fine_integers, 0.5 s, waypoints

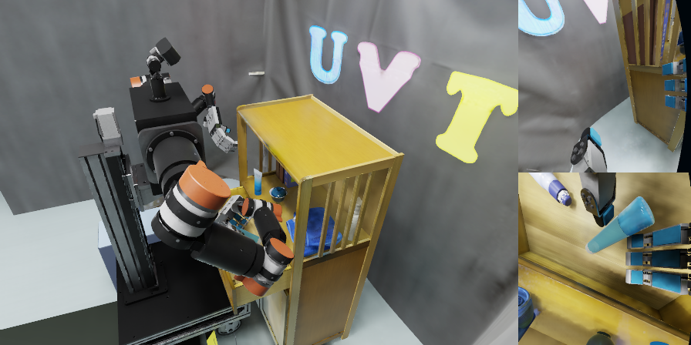R 227 -124 98, 53 -41 -74, -37 -90 23, 38, tips -99 -63 138, -102 -115 137, -74 -128 132, -48 -145 129. L 380 477 257, 93 0 -38, 0 -100 0, 144, tips -105 36 147, -157 205 127, -127 221 126, -94 234 127. Camera -69 -1056 1076, 31 76 -56, 93 -38 0
22672,-12415,9793,26162,-3989,8847,3779,-9886,-6256,13777,-10183,-11510,13730,-7363,-12809,13229,-4809,-14494,12943,37986,47677,25716,-26076,108,-17496,14412,-10453,3554,14712,-15703,20475,12698,-12680,22146,12623,-9420,23378,12729

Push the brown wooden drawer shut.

22652,-12590,9840,26165,-3983,8853,7696,-9960,-5322,14288,-12145,-14335,14470,-9269,-15794,14150,-6615,-17562,13874,37985,47676,25715,-26077,109,-17496,14449,-10454,3544,14712,-15702,20473,12699,-12680,22147,12622,-9470,23465,12679
